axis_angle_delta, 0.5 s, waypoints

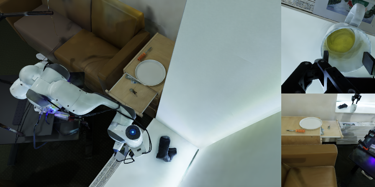R 600 -385 189, 0 -1 -100, 41 91 -1, 62. Camera 626 -601 1354, 2 46 -89, 100 -6 -1

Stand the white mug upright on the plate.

position: -0.3 0.3 3.4; rotation: 0.78 0.63 -0.01 0.6; gripper: 6.3
